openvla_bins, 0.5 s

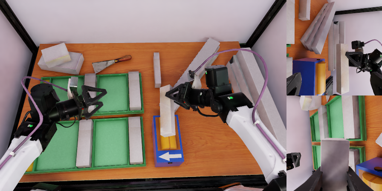R 99 2 743, -75 -4 65, 58 43 69, 24. L -145 11 702, 83 -29 47, 30 -48 -82, 85. Camera 870, 2 -47 -88

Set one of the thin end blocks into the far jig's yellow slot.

91 114 123 128 78 157 49 154 132 127 120 168 135 241
